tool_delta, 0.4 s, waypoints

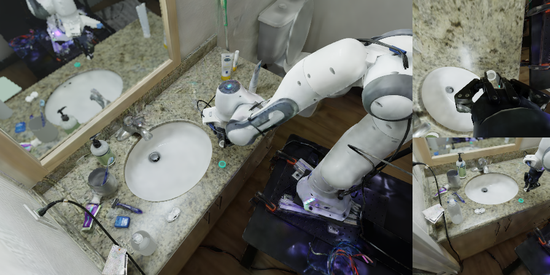R 76 927 561, 0 100 1, 69 1 -72, 30. Camera 974, 0 85 53, 100 0 0

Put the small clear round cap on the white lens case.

R339539479499499502470
